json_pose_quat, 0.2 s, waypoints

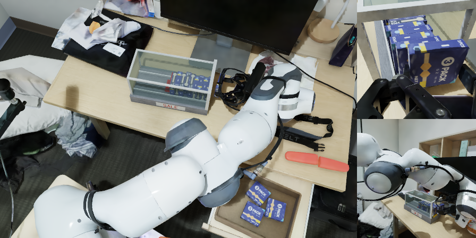R 688 -115 97, 8 90 -42, 100 -9 0, 68. Camera 49 -212 1122, 39 17 -90, 40 -92 0
{"arm": {"position": [0.688, -0.115, 0.097], "rotation": [0.361, -0.622, -0.570, -0.397], "gripper": 0.068}}

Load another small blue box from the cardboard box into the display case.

{"arm": {"position": [0.682, -0.094, 0.094], "rotation": [0.376, -0.605, -0.589, -0.381]}}
